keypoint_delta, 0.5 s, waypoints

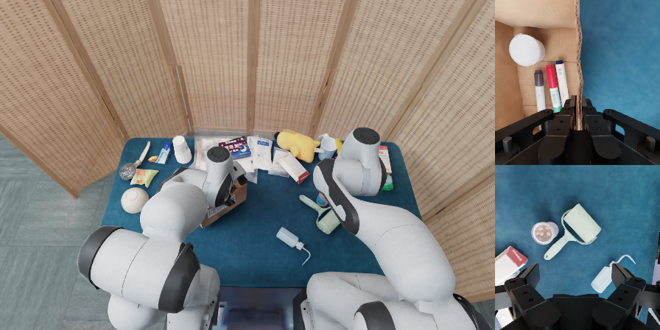R 320 944 478, 1 100 1, -3 1 -100, 85. L -88 1064 492, -1 100 0, 60 0 -80, 4. Camera 1226, 0 85 53, 100 -1 0

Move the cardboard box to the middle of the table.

R519576557492502496505499496 L585512511505500507502501492
